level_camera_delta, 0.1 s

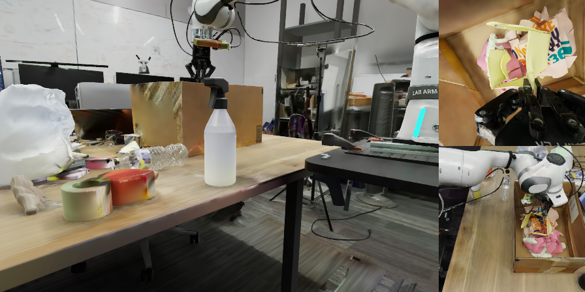R -82 -61 1123, -5 100 4, -91 -3 -41, 8. Camera 199, 0 18 98, 100 0 0

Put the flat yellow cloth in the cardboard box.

R497538501500497501492
